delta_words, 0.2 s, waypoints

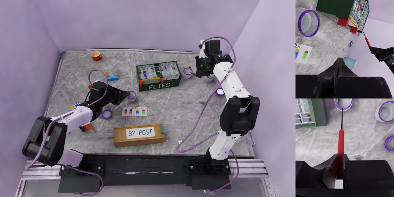R 288 779 611, -6 82 56, 100 2 8, 12. L -88 816 511, 52 46 72, 28 -89 36, 0. Camera 965, 2 86 51, 100 -2 0

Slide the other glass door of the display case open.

R right 1 up 37 near 25 tipaway 0 close 12 L right 11 down 7 away 27 tipaway 11 cw 7 tipleft 22
